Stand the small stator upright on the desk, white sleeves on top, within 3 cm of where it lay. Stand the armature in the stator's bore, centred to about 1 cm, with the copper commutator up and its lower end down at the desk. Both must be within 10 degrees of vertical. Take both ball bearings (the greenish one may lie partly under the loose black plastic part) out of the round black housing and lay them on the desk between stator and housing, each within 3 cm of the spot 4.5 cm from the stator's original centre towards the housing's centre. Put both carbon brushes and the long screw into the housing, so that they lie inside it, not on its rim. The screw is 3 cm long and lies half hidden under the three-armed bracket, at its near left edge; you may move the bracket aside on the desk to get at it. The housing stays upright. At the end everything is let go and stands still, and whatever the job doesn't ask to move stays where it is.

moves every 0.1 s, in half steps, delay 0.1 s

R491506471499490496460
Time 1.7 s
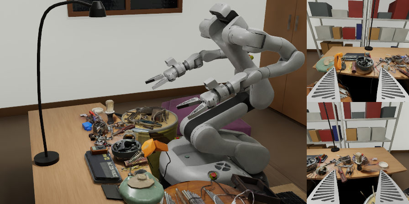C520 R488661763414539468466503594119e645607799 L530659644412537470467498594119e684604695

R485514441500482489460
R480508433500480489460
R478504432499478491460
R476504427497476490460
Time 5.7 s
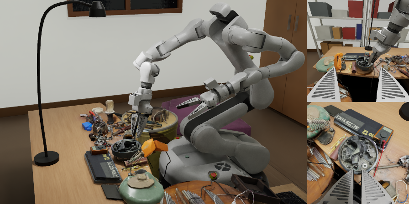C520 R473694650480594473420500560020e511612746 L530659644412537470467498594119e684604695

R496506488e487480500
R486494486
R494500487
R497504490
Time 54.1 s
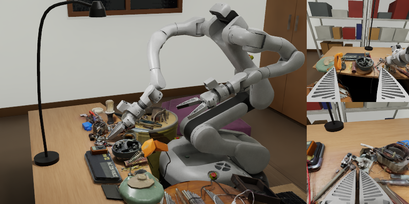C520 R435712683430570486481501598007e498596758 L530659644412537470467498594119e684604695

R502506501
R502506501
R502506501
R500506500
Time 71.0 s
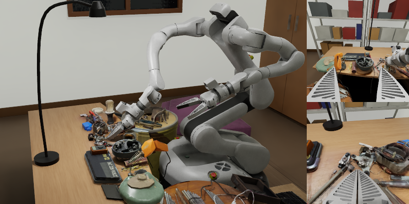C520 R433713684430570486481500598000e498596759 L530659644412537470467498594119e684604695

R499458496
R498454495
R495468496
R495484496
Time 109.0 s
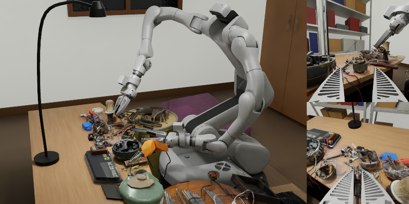C520 R442688713455574451432506573018e500568818 L484703673403501526526500597089e604638631

R511486493484500513490 L547476460
R509488493484500515490 L549478458498498495500
R512486485480498518490 L551470455
R512490490482500515490e521550525 L547474460498500495500
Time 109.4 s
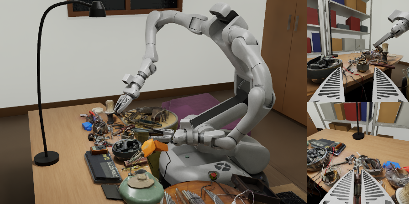C520 R443684710448563442429506570018e504574824 L493698667404505526526500597089e611629623

R519492483481498517490e520560520 L524486475
R521492478477498521490 L507498488e513494498
R524500475475498521490 L500502494e509504503
R526502469473496522490 L506508500
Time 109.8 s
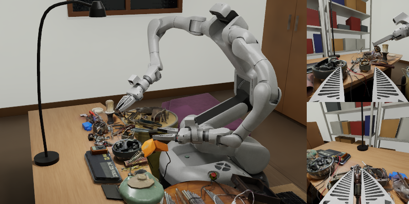C520 R447679704441541430425506566018e507588826 L498694662404507526526502596089e615623618

R529504468473496522490
R531510469475496521490
R532510465475496523490 L497498497
R532508465475496523490e535612462
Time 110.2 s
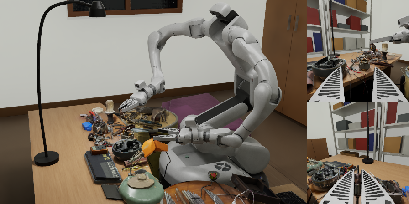C520 R451675696439515422422504562018e508605820 L499695662404507526526501597089e616623618

R536516466478496520490e547608464
R532526478484498515490
R527520478485498512490
R516510487492498505490
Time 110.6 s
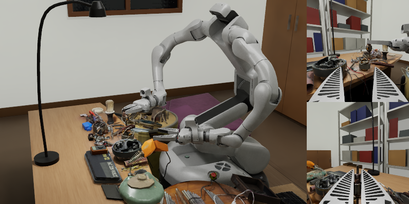C520 R456675689441493419419501559018e515624812 L499695662404507526526501597089e616623618

R513510488495500502490e536538496
R510502484493500506490e541542494
R515522495497500503490
R512514491495500502490
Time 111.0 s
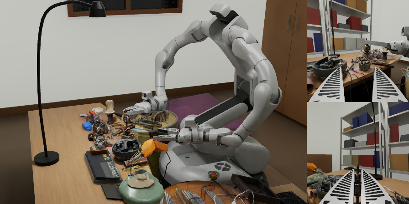C520 R458675685442486419419500558018e521632808 L499695662404507526526501597089e616623618

R506502489495500502490
R508502490497498503490e527524491
R506498489494498504490e529526489
R510514497
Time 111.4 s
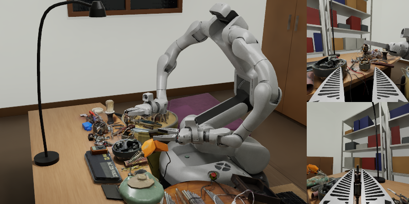C520 R459675683444482419418500557018e525637805 L499695662404507526526501597089e616623618

R507506494497502501490
hold
hold
R497496501
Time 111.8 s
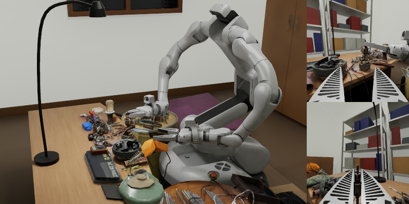C520 R461677682444480419418500557018e528640803 L499695662404507526526501597089e616623618

R497496501
Re508504503
hold
R504508501
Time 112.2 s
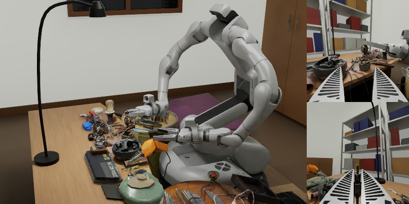C520 R460676682444480420418500558018e528640803 L499695662404507526526501597089e616623618

hold
hold
hold
R498504499
R499508502
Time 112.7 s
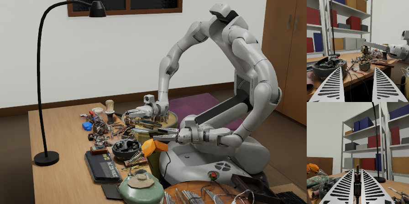C520 R461677682444480420418500557018e529641803 L499695662404507526526501597089e616623618

R497510503
R495508502
R495508502e525516496
R495508502e527518497
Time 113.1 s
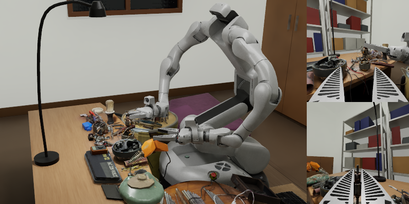C520 R461678682444480419418500557018e531642802 L499695662404507526526501597089e616623618

R502524507
R499516504
R495508502
R495508502
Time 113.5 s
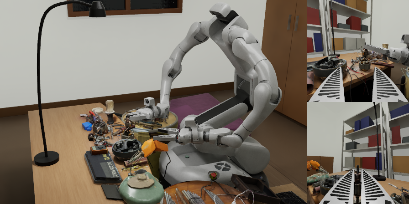C520 R461681682444480419418499557018e534645801 L499695662404507526526501597089e616623618

R495510502e527516491
R495506502e527516495
R505520504
R506516500
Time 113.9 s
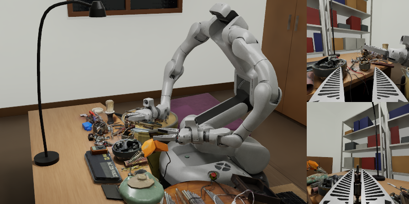C520 R460682682444480420418500557018e538647799 L499695662404507526526501597089e616623618

R499510502
R495506502
R495506502e523512489
R495508502e526514486
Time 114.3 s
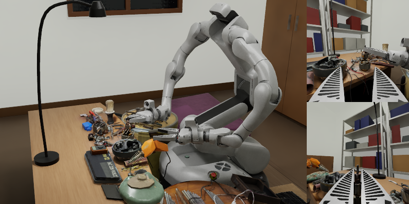C520 R461684682444480419418499557018e539648797 L499695662404507526526501597089e616623618

R508524503
R503514503
R496506505
R495506502
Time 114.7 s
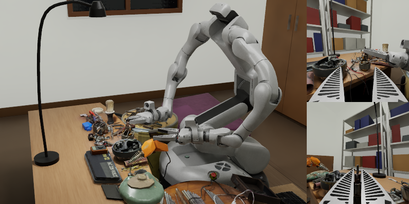C520 R461686682444480419418499557018e544650794 L499695662404507526526501597089e616623618

R495508502
R497506503e526510482
R497506503e527512480
R508522501
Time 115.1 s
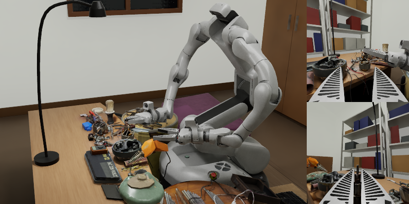C520 R460687682444479420418500557018e546651791 L499695662404507526526501597089e616623618

R504518499
R497506503
R497508503
R496510505
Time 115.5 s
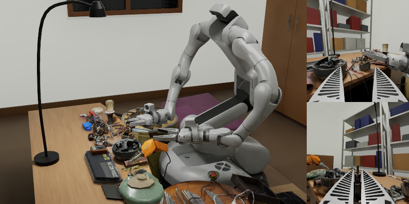C520 R461690682444480419418499557018e549653787 L499695662404507526526501597089e616623618

R499510504
R499506502
R500508500e521502461
R497508501e520500450
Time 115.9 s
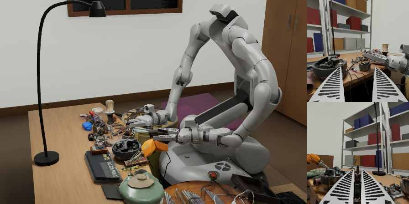C520 R460690682444479420418499557018e552653781 L499695662404507526526501597089e616623618

R510526502
R514524497
R504518501
R497502503
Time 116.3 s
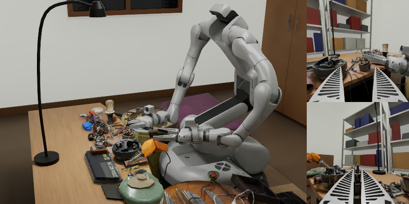C520 R461693682444481419418500557018e555653772 L499695662404507526526501597089e616623618

R497498503
R495498502e498502510
R493498502e497502514
R500500500500500500490
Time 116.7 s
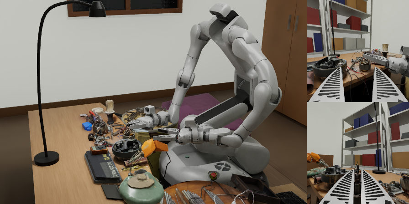C520 R461693682444481420418500557018e555653770 L499695662404507526526501597089e616623618

R500500500
hold
hold
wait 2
R500500500500500500521
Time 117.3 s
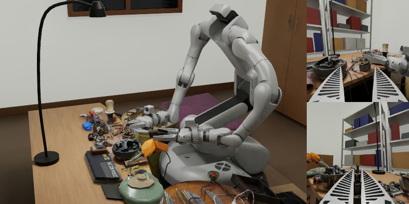C520 R461693682444481419418500557018e555653770 L499695662404507526526501597089e616623618

R499500502500500500521
R499500502500500500515
hold
hold
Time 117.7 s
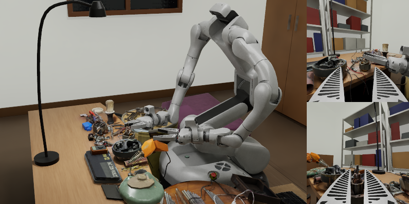C520 R461694682444481419418500557037e555653771 L499695662404507526526501597089e616623618

hold
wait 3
R511498517
R524496534
R536496552
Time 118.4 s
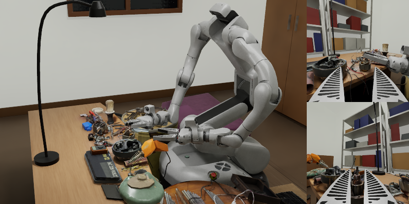C520 R462692684444479420418500557037e556653775 L499695662404507526526501597089e616623618

R538496559e520502644
R530498552
R530506539
R525498530
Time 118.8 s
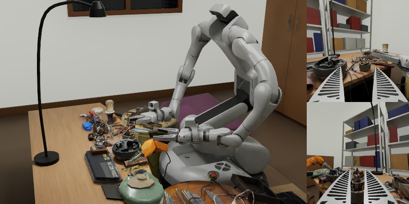C520 R467690692444480420418500557037e558654797 L499695662404507526526501597089e616623618

R518496526
R516498521
R513500517
R512502515e519500513
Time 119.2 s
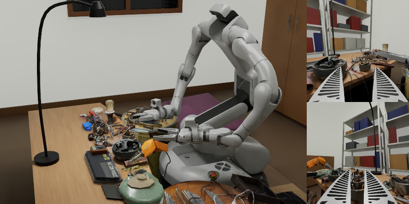C520 R471688697444480420418500557037e560652805 L499695662404507526526501597089e616623618

R511502510e520500509
R517506506
R512504507
R509502510
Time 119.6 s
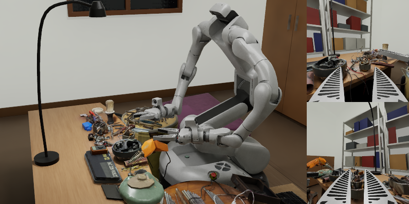C520 R473687699444480420418501557037e562652808 L499695662404507526526501597089e616623618

R509502510
R506502507
R504504501
R502504501
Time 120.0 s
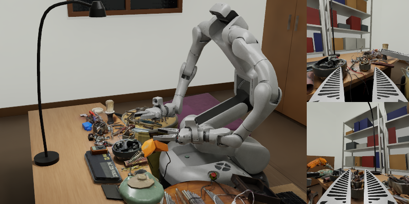C520 R473686701444480420418501557037e563651810 L499695662404507526526501597089e616623618

R502506501
R502506501
R502504501
R503504499
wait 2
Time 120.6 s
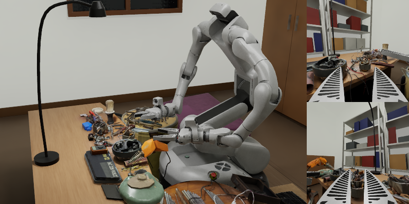C520 R474687701444481419418500557037e563651810 L499695662404507526526501597089e616623618

hold
hold
hold
hold
